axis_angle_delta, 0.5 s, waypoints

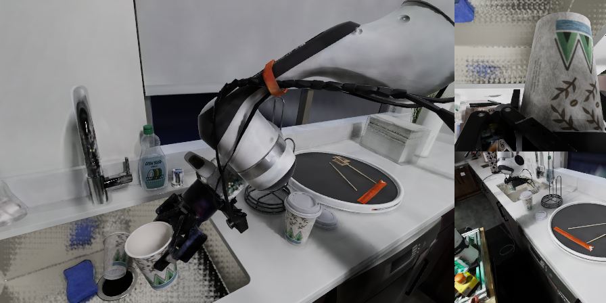R 473 563 101, -13 78 -62, -99 -14 3, 78. Camera 135 556 462, 84 -36 -41, -37 -93 4

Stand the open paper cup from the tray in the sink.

position: 0.4 7.8 -11.3; rotation: 0.62 -0.51 -0.60 2.3; gripper: 7.8
